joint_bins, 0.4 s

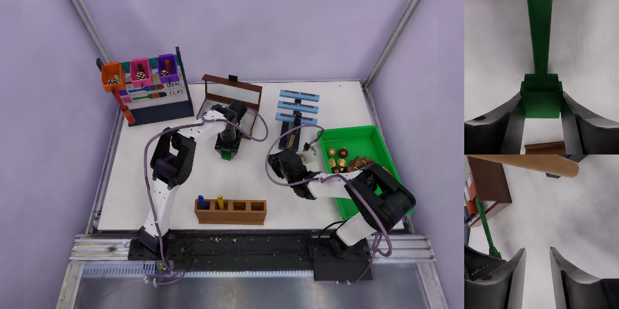R joints 37 89 28 25 24 78, 324 -104 58, 82 12 -56, -42 -54 -73, 28. L joints -33 128 102 -55 -3 -17, 364 69 37, 14 -4 -99, -27 -96 0, 39. Camera -157 29 973, 48 2 -88, 0 -100 -3

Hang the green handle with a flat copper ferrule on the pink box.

128 128 128 128 128 128 85 132 154 172 109 129 132 0
